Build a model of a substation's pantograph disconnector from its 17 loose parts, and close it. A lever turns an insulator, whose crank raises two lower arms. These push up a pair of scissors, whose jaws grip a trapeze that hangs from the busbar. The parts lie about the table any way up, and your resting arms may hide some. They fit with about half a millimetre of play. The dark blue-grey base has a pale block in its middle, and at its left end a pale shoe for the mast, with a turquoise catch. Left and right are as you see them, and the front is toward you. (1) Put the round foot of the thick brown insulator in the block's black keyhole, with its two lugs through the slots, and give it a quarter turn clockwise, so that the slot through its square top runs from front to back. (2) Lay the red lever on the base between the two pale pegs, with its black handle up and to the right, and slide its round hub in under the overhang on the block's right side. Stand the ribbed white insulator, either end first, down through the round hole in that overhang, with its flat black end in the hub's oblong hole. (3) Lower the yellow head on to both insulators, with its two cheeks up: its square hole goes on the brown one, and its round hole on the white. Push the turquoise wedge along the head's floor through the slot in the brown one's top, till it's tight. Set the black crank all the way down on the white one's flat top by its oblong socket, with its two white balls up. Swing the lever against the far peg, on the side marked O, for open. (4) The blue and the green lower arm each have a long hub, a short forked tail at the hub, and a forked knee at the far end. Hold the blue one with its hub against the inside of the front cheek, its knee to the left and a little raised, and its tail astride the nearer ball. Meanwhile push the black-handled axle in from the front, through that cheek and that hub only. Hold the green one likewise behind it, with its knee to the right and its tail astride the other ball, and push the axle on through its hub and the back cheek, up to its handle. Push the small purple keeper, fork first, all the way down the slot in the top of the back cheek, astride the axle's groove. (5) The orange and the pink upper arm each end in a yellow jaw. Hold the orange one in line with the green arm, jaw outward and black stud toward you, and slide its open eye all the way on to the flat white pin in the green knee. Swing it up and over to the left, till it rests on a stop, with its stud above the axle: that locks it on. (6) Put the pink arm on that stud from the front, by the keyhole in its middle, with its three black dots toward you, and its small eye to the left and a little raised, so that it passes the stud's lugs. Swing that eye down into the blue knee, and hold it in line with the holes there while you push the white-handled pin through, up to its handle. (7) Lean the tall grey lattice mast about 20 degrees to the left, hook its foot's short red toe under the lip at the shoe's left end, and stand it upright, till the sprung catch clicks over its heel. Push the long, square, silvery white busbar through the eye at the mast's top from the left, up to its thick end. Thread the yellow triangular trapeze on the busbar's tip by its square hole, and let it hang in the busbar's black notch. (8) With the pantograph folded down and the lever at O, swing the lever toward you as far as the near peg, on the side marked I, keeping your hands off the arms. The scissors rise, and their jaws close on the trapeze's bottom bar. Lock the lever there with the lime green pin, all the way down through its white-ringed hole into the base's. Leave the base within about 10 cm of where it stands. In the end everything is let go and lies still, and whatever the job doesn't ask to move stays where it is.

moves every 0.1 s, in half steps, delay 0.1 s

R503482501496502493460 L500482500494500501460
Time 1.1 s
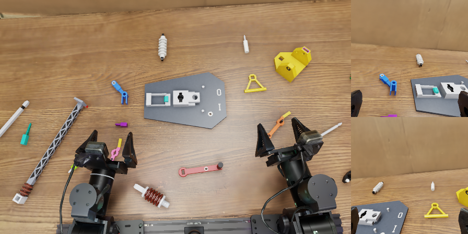C571 R556679309474502597595520525093 L453685304512509599598486490093

R503464501491504487460 L501464502488500503460
R515440504486508480462 L495434504480496505461
R528420506485512478480 L488404508480494505480
R534422510480512477491 L484398512478492506490
R539430512474512475500 L484404512477494507500
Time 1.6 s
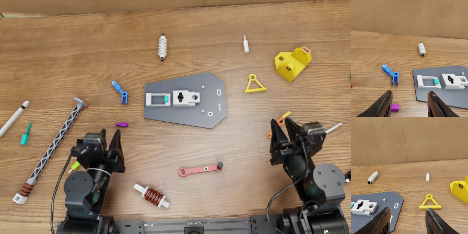C571 R558675309478520595597516519034 L452680304510527596599486493035

R542434513472510476500 L484410512472494507500
R542434513472508476500 L486412513472494507500
R543434515472504478500 L488412517472494507500
R541434516470502479500 L486414516472494507500
R540436514469500482500 L485416514470494508500
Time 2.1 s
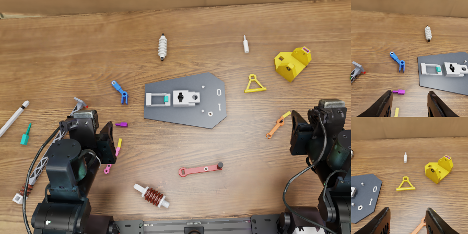C571 R568666310492550586600505506034 L450668304506554584599489499035

R539438512468498485500 L483418515470494508500
R539440512465498488500 L483420515471494510500
R539440512464498491500 L482424513471496510500
R537442513465498493500 L484426512469496509500
R537444511466498494500 L484428512470496508500
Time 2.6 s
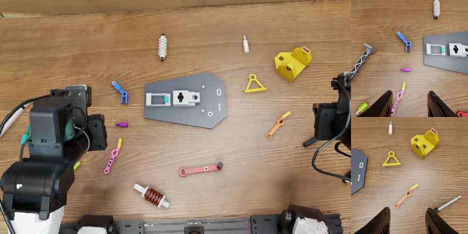C571 R577658311499580559600500502034 L448656304502581559600495504035

R525452506474496497500 L489442510477496507500
R516462501481496498500 L492460506483498506500
R507474496484496499500 L495466498489498505500
R505480502493496499500 L495474503
R508484507 L495482509
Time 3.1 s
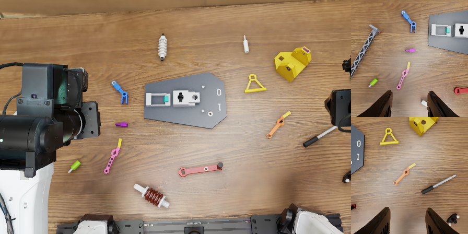C571 R580653310497590543600502503034 L447651303500591543600498505035

R506488504 L495484509
R505488502 L496484506
R504488503 L496484506
R504488503 L496486506
R504492503 L496488506
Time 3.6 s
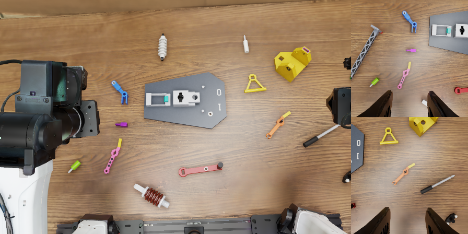C571 R580652310497590543600501504034 L447650304499590543600499505035

R503496501 L498494505
hold
hold
hold
hold
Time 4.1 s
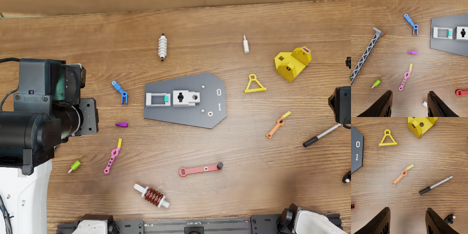C571 R581651310498590543600501504034 L446649304498590544600500506035

L513492503497490490530
L521484506497482479530
L535504498489472472515
L548528490480468468500
L559548480476466465500
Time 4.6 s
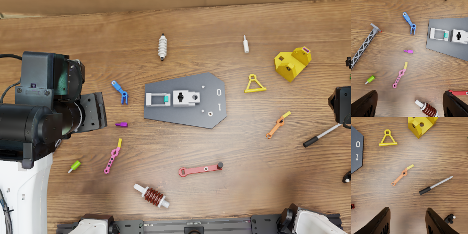C571 R581651310498590543600501504034 L449648304500591541599494515064

L562560476475464463500
L559574471472462465500
L558574469473462468500
L544556472481468474500
L540556469480470478500
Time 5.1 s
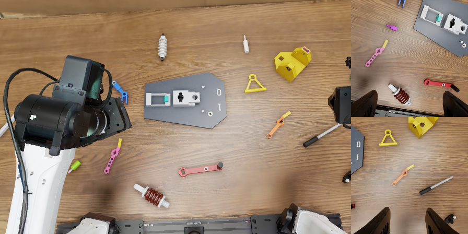C571 R580651310497590543600501504034 L460660301509596526591481536064

L541564466480468478500
L539560465480472481500
L537564462478472482500
L536568460478470482500
L532564460479474484500
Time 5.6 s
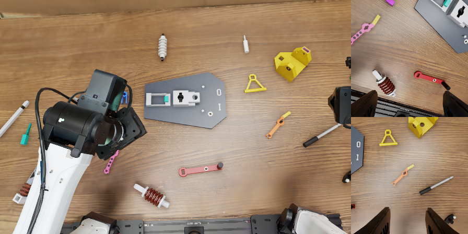C571 R580651310497590543600501504034 L467671296514597518582478553064

L530566456475472485500
L531570454475470485500
L528564453476474487500
L524564448477472489500
L522568445477470489500
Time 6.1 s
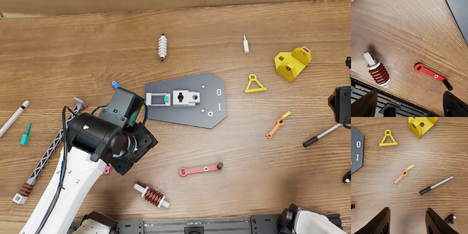C571 R580651310497590543600501504034 L473684289518598507572482567064

L517562449478474491500
L514562442474472493500
L511564437474472493500
L509558440476474492500
L500548442477474494500
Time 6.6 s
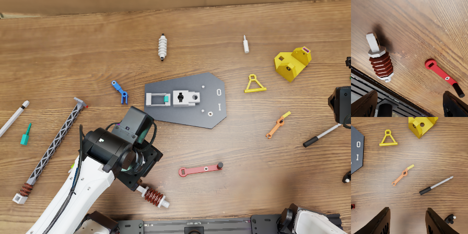C571 R580651310497590543600501504034 L475697279520598497559491580064

L496538442479478494500
L492534444480480496500
L493530450483482497500
L496528455485486496500
L498522465487490497500
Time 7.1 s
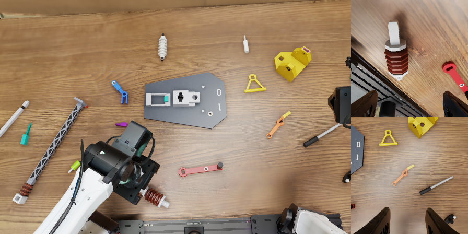C571 R580651310497590543600501504034 L474702272521597491549497587064

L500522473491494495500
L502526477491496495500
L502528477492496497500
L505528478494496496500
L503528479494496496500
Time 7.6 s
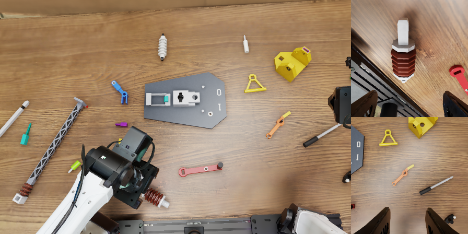C571 R580651310497590543600501504034 L474705270521597490547499589064

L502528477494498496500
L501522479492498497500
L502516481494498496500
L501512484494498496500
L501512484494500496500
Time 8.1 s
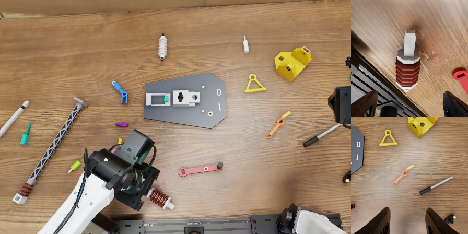C571 R580651310497590543600501504034 L474707269521597490546499589064

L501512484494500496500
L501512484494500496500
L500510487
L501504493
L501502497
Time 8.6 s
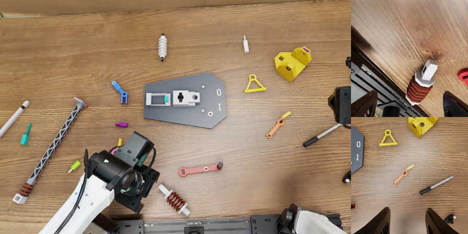C571 R580651310497590543600501504034 L474708267522597487545501589064

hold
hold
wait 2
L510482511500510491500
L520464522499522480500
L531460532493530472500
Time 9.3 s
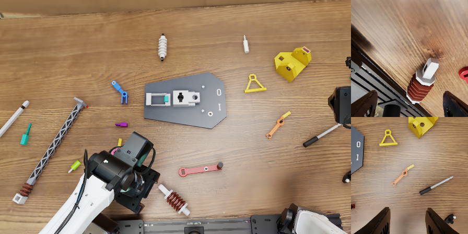C571 R580651310497590543600501504034 L475707267526596485547501588064

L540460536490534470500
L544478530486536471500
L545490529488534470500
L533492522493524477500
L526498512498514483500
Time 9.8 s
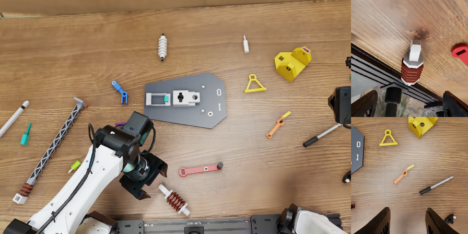C571 R580651310497590543600501504034 L481706272535588469563502578064

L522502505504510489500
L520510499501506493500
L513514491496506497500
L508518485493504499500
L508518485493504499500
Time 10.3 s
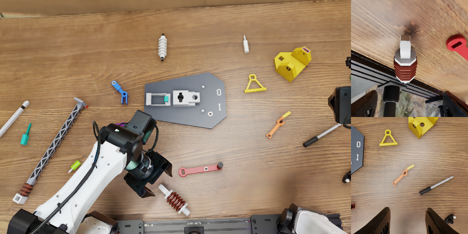C571 R580651310497590543600501504034 L484707272538587470566497575064

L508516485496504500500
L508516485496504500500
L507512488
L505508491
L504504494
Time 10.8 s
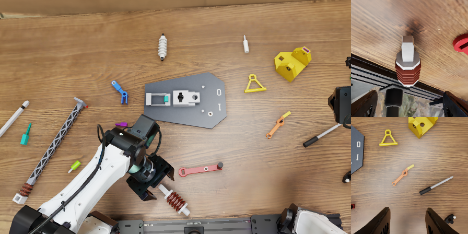C571 R580651310497590543600501504034 L485710270538587468568497574064

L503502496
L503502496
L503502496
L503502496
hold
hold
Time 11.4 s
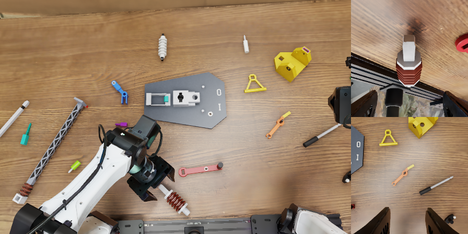C571 R580651310497590543600501504034 L485710270538586467568499574064

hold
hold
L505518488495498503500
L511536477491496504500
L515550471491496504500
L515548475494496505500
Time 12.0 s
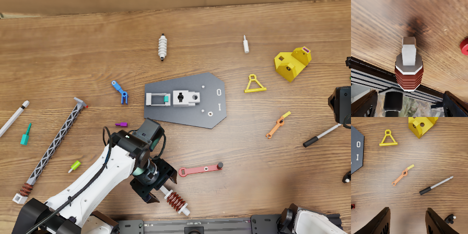C571 R580651310497590543600501504034 L487715267537586465568500574064

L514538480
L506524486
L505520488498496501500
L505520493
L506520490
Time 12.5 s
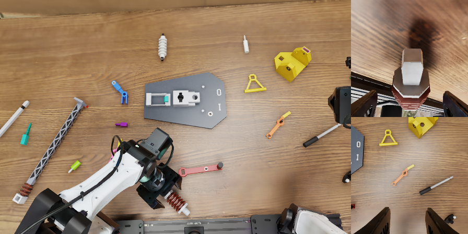C571 R580651310497590543600501504034 L489721265537586465567501574064

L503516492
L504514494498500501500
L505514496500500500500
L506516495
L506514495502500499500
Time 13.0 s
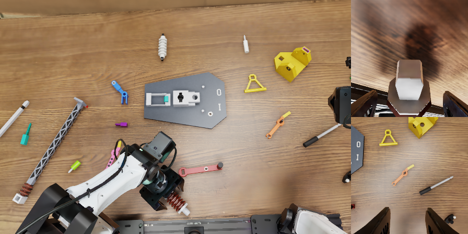C571 R580651310497590543600501504034 L491724264537586466567500574064

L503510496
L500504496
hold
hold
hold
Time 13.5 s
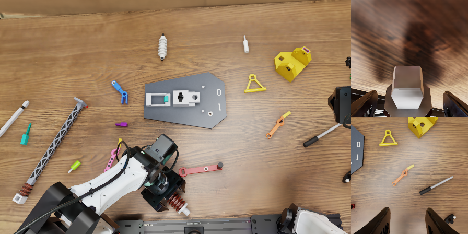C571 R580651310497590543600501504034 L492726264538586466567500574064

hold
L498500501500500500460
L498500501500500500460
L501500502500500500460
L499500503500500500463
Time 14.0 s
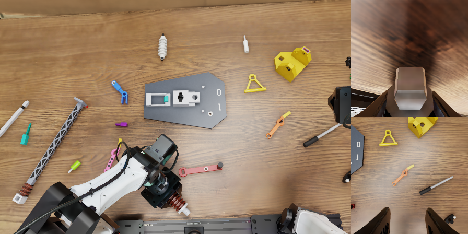C571 R580651310497590543600501504034 L492726264538586466567500574038

L499500503500500500463
L499500503500500500463
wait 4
R490494503503498510500 L502478521507502496490
R479488503503494519500 L505456542513504494490
R476486505504492522500 L509446556515504490490
R459506511501488529500 L504442576519504493490
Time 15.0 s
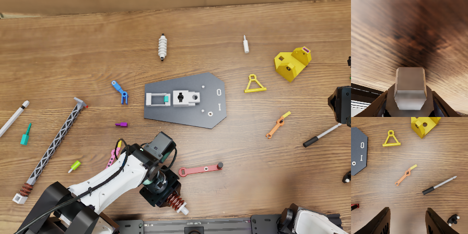C571 R579650311492590544600507504034 L491722266538586466568499574038

R443526515497486535500 L489444581516502501490
R442534513494486534500 L486456576515502504490
R435550516493486537500 L488462566521508507490
R428558522493488539500 L489462554526514512490
R426558516490488538500 L492462551527514514490
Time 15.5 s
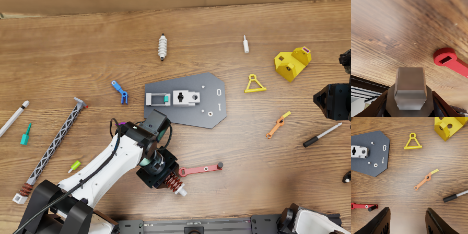C571 R572655314475587542597523510034 L489715277536588470568496573038

R425558515490490538500 L492466557531514514490
R425562519490490538500 L493468559532512515490
R424566517485490538500 L494468561533512517490
R423568515483490537500 L497468562533514517490
R424570517485490537500 L499470561533514517490
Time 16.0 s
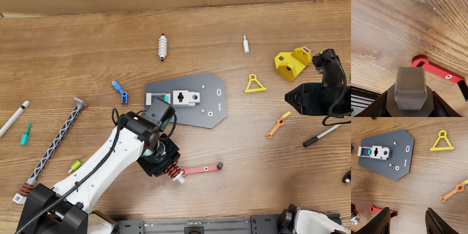C571 R561667319455581537589543516034 L489709286528594483574490567038

R423570515485490537500 L499470561533514517490
R442550504485494528500 L497476544524510513490
R441548502483494528500 L498476546524508513490
R438552510487492529500 L500476549527510514490
R428568513482490531500 L504470558532512515490
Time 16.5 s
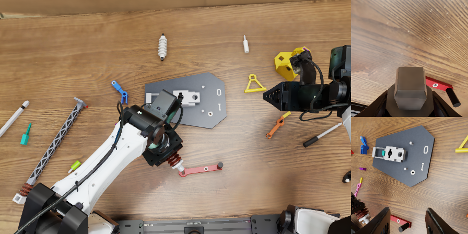C571 R551677325440574532580557518034 L489706294520598494579487560038

R446554500481492525500 L501474547526510512490
R446550500481492525500 L501474548526508512490
R439550508486492527500 L504472554529510513490
R429566510483488528500 L507468564534512515490
R445554493480492523500 L506472553529510510490
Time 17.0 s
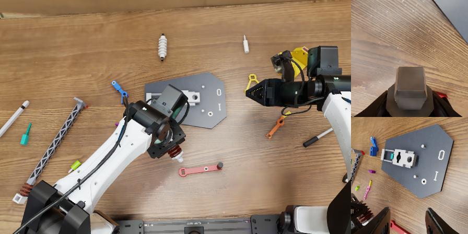C571 R541689331428565525569569520034 L489703302513599506584485553038

R446550495478492524500 L503472552529508510490
R439550503482490527500 L505472555530510512490
R429564506479488530500 L508466563536510514490
R445550493480490523500 L505470551528508511490
R443544492478490524500 L503470552529508513490
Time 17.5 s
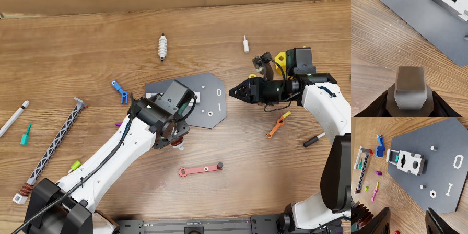C571 R533699335420557517560578518034 L490701309509598518587483546038

R437542504482488527500 L505468560534510515490
R431548509481486529500 L507466564537512515490
R434540506478486528500 L504462572542514522490
R438524506481486529500 L499458580546516526490
R453506501489490523500 L496466578548518530490
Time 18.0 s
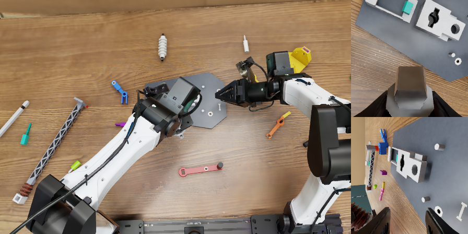C571 R523711339411546506546588512034 L492699319504593536592482535038

R469498495492492515500 L490474570543518533490
R480492490494496510500 L489480563541518533490
R483494493496496506500 L489490559539518534490
R482498491496496506500 L489496554539518534490
R484498490496496506500 L490498552538518537490
